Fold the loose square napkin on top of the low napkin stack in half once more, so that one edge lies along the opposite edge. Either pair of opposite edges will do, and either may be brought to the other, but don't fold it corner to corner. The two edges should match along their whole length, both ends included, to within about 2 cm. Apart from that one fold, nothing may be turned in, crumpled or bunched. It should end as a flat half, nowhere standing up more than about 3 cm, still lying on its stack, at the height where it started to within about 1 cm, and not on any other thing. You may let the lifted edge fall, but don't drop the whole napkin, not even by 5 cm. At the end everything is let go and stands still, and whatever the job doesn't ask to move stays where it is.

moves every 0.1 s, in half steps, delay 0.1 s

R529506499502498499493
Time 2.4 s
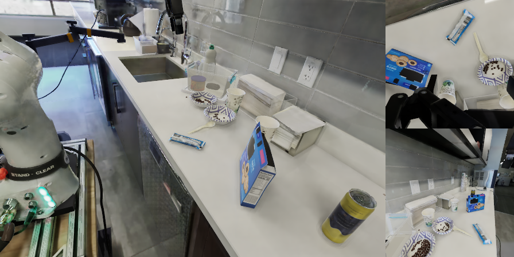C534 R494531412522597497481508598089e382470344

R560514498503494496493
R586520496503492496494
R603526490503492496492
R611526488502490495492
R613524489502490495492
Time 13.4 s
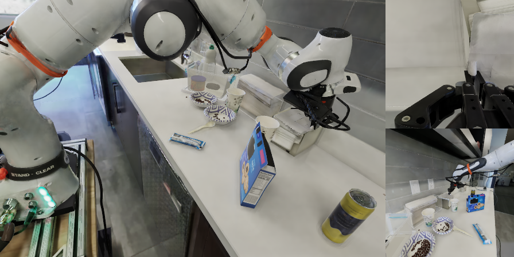C534 R622596409535591521453497588009e486515366

R505404488499490498491
R512388480500486500491
R517384476502484499491
R521396471502484499491
R527410470502484499491
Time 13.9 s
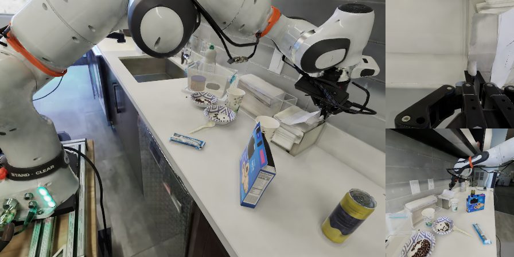C534 R624581405533592522447498585008e485514364

R528436476504488498491
R532456484504490495491e528574497
R529480496504494495491
R523492506504496495491
R520496512504498495491
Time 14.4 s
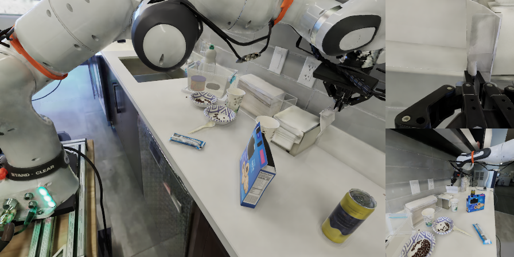C534 R626571398530592524441498581008e488519361

R514494515504500495491
R512490514e505516504
R509488513
R507490510
R505494504
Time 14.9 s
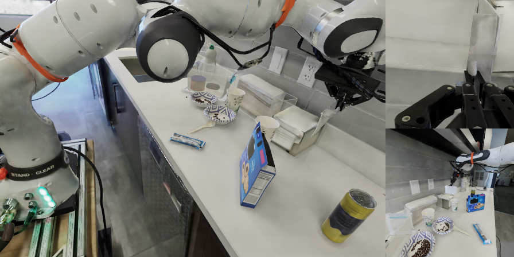C534 R628570399531591526441498581008e489523362

hold
hold
hold
hold
hold
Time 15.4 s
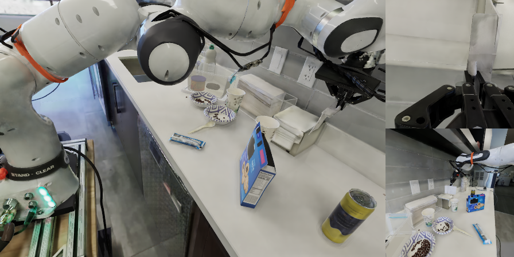C534 R628570400532591526441498581008e489524362

hold
hold
hold
hold
hold
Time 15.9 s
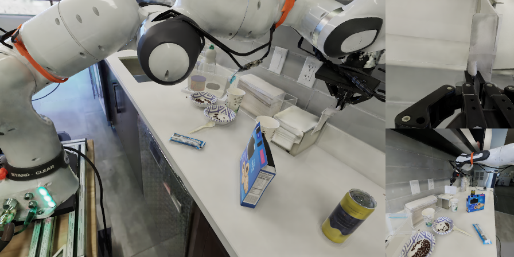C534 R628570400532591526441498581008e489524362

hold
hold
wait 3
R509510509
R515520520500500496491
R516520519
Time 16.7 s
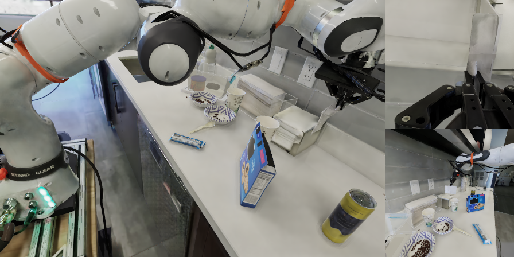C534 R628570400531591526441497581008e490525362

R516520514
R513512504
R512502501
R511498499
R508498498
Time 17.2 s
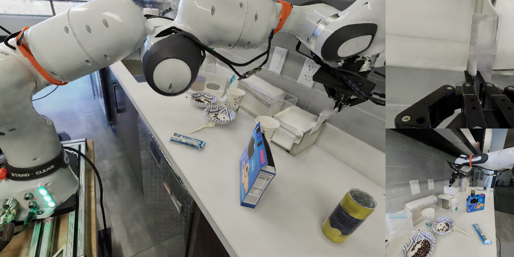C534 R629573402533591526441498581008e491531364

R504502500
R503504501
R501504502
hold
hold
